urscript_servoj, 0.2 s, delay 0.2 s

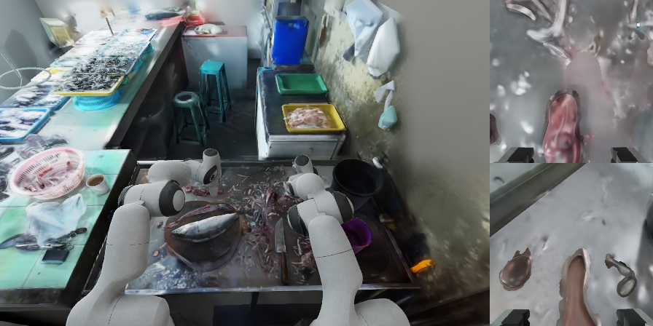R joints 17 69 -26 -73 2 155 102, 787 -376 67, 31 -35 -89, -75 -66 0, 59. L joints 1 58 -16 -81 20 136 108, 700 186 68, 0 1 -100, -99 -11 0, 53. Camera -86 -12 1129, 68 2 -73, 4 -100 1
servoj([0.2942, 1.2089, -0.4559, -1.2676, 0.0359, 2.7034, 1.7816]) # right
rq_move(62) # right
servoj([0.0248, 1.0161, -0.2740, -1.4148, 0.3436, 2.3800, 1.8775]) # left
rq_move(80) # left

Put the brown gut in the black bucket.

servoj([0.2434, 1.3224, -0.4577, -1.1046, 0.0544, 2.6407, 1.8179]) # right
rq_move(63) # right
rq_move(75) # left
